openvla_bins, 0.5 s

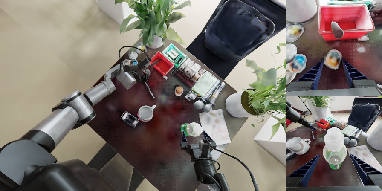R 265 192 761, -3 -73 68, 100 -3 1, 103. L 14 -152 979, 44 -22 87, 69 71 -16, 60. Camera 932, 0 -22 -97

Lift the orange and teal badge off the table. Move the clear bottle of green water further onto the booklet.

128 124 132 128 128 127 140 128 127 128 129 128 128 87
